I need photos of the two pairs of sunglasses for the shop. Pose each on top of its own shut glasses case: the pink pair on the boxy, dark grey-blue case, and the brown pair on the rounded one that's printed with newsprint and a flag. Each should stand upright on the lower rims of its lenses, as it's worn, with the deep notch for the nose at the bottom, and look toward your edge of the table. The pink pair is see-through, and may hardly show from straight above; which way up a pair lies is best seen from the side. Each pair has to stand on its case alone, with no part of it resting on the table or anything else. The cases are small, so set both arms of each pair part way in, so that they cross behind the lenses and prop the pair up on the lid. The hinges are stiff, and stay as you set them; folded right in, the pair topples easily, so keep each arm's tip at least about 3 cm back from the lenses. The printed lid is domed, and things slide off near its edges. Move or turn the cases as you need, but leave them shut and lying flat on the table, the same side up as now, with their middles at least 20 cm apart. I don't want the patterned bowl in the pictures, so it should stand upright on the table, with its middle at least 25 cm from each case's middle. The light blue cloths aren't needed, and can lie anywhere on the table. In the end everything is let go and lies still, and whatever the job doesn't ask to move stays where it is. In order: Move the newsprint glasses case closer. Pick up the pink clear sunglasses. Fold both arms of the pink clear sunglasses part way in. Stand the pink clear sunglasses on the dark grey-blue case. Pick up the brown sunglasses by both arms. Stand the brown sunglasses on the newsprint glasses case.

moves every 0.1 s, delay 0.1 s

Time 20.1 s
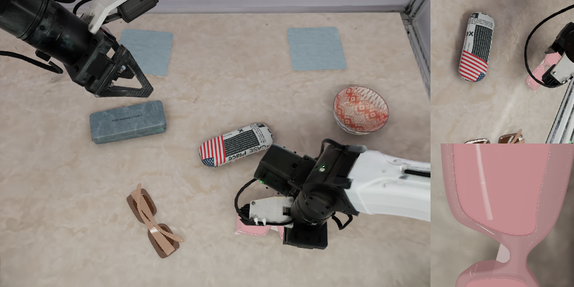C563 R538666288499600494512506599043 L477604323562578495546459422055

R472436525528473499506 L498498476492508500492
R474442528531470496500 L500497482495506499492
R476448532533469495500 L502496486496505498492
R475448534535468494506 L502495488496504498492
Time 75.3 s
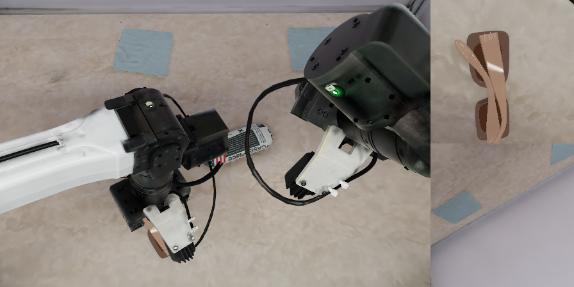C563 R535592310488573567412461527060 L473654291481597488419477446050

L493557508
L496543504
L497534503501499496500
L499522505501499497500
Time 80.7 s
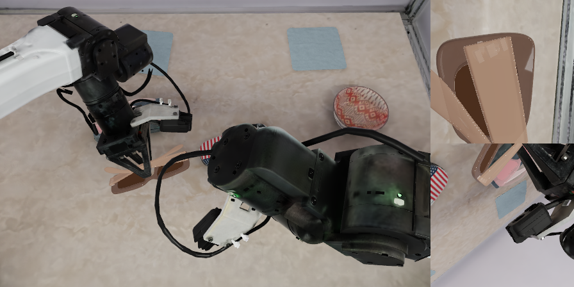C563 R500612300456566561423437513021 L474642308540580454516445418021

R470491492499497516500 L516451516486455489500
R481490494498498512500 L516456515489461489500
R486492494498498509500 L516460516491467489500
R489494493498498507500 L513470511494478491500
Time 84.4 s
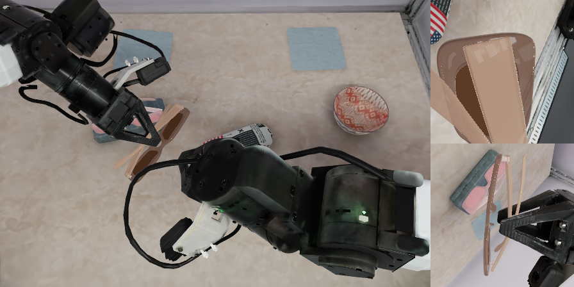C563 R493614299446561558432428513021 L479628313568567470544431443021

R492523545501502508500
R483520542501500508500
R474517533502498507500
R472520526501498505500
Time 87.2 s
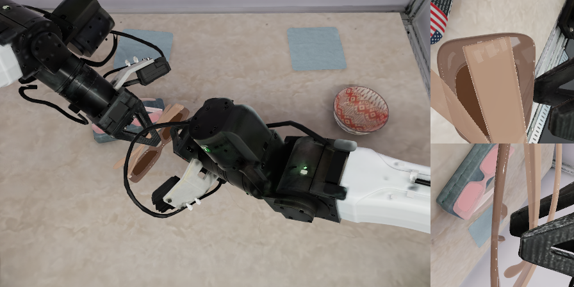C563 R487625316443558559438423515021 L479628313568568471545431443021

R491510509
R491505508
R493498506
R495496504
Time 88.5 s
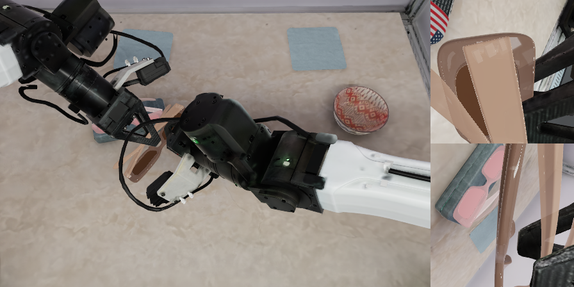C563 R485628319443558558438423515021 L479628313567568471545431443021

hold
R500501500499500500480
R500501500499500500480
R500501500500500500490
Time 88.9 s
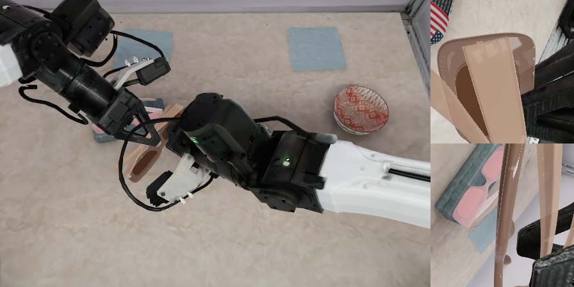C563 R484628319443558558438423515004 L479628313567568471545431443021

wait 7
L500498500
L499497500
L497496501
L496494502
R501502499 L495493503
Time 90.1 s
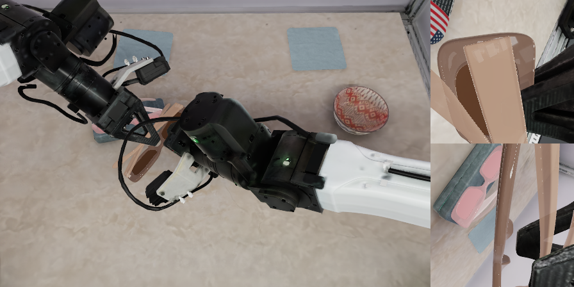C563 R484627319442557558439423515003 L478627314567568471545431443021

R502503499 L494492503
R503505498 L495493503
R504507498498500497498 L495495502
R505508497498500496498 L496497502
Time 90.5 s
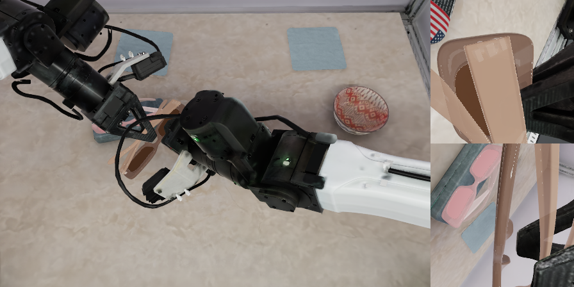C563 R483626319441555559441421514003 L477625314567568471545431443021

R506509497498500495498 L497498502
R506509497498500495498 L497498502
R506509498498500495498 L497498502
R506509498498500496498 L497498502
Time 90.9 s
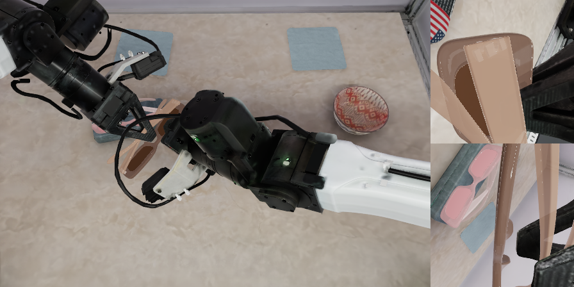C563 R483626319441555559441421514003 L477625314567568471545431443021

R505508498498500496498 L497498502
R505508498498500496498 L497498501
R505508497498500496498 L497498501
R504508498498500497498 L497499502
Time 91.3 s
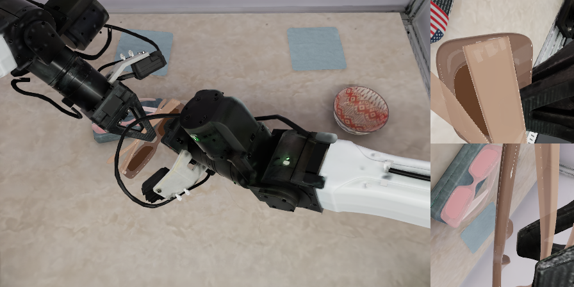C563 R483626319441555559441421514003 L477625314567568470544431443021

R504508498498500497498 L497499502
R504508498498500497498 L498500502
R505508498498500497498 L498500502
R505508498498500497498 L499500502
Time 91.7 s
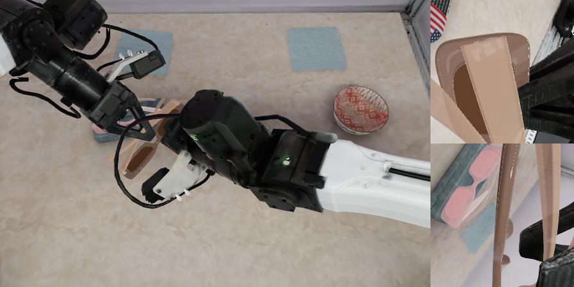C563 R483626319441555559441421514003 L477625314568567470544430443021

R505508498498500497498 L499500502
R505507499499500497498 L499500502
R504508498498500497498 L499501501
R504508499498500497498
R505508499498500497498
R504507499499500497498
R504507499499500497498 L498500502
R504507499 L498499502
R504506499 L496497502
R503506499 L495496503
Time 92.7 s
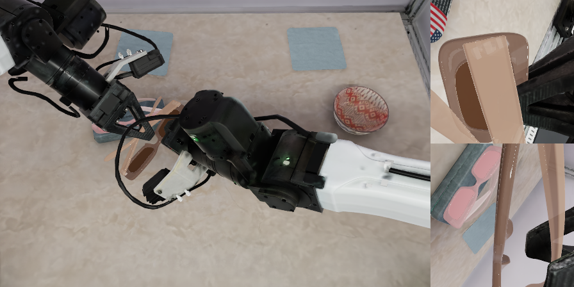C563 R483626319441556558440421514003 L477624314568567470544430443021

R503505499 L495495503
R503505499 L495496503
R503505499 L496498502
R504506499 L497500500
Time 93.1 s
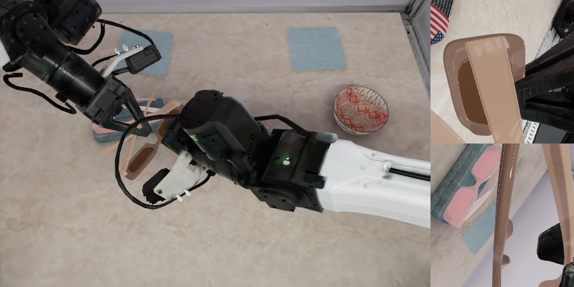C563 R483626319441556558440421514003 L476623315568567471544430443021

R504506499 L498501500
R503506499 L499501500
R503506499 L499502500
R503506499 L499502500
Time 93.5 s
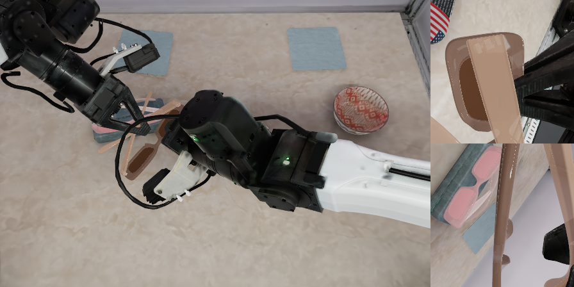C563 R483626319441556558440421514003 L475622315568567471544430443021

R503506499 L499502500
R503506499 L500502500
R503505499 L500502500
R503505499 L500502500
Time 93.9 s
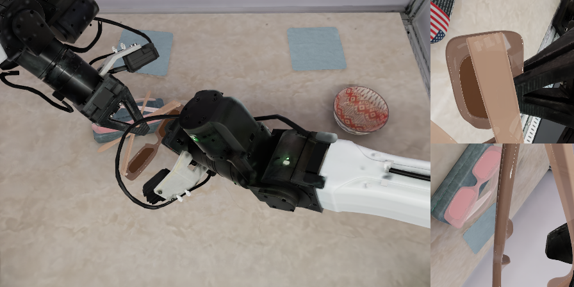C563 R483626319441556558439422515003 L475622315568567471544430443021

R503505499
R502504499
R502503500
R502503500
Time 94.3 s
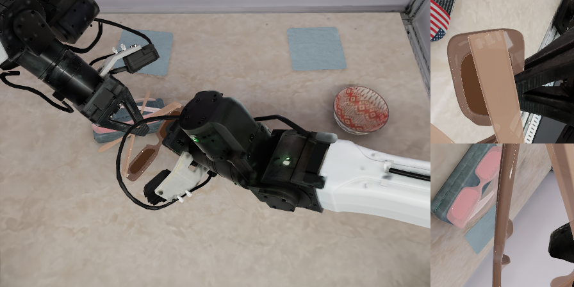C563 R484627319442557558439422515003 L475623315568567470544430443021

R501502500
R501502500
R501502500
hold
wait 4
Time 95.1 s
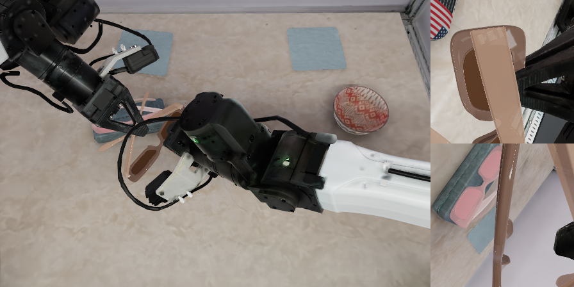C563 R484628319442557558438423515003 L475623315567568471545431443021

hold
L502500499
L503501498
L504503497
L505504497
L506505496
L507506496
L506506495
R499498499 L506505495
R498498499 L506504495
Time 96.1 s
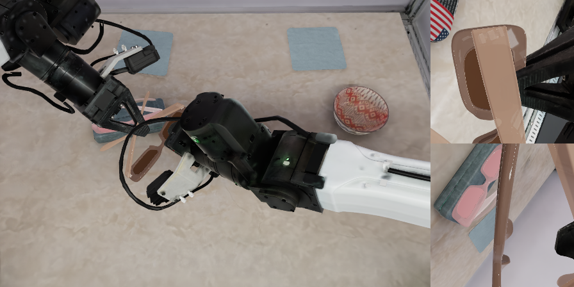C563 R485628319443558558438423515003 L475624315567568471545431443021

R498497499 L505503495
R498497499 L505503495
R498497500 L505504495
R498497500 L505503495
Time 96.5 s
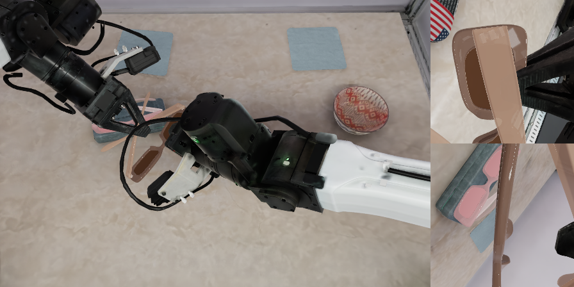C563 R485629319444559558437424516003 L475624315567568471545431443021

R497495501 L504501496
R496493502501500503498 L502498497
R495492502501500504498 L501497498
R496493502501500503498 L501497498
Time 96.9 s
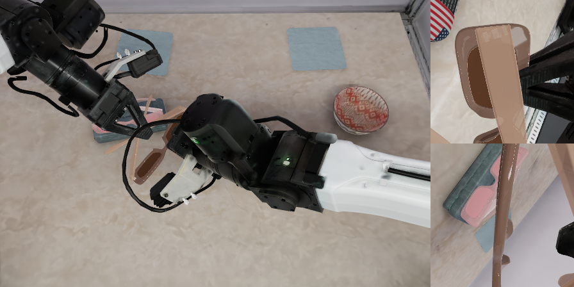C563 R486630319445560557436425516003 L476625315567568471546431444021

R496493501501500503498 L501497498
R496493501501500503498 L500497498
R496493501501500503498 L500497498
R496493502501500503498 L500497498
R496493502501500503498 L500497498
R496493502501500503498 L500497498
R496494501501500503498 L500497498
R496494501501500503498 L500497498
R497494501 L501498498
R497495502 L501498498
R498495502 L501499498
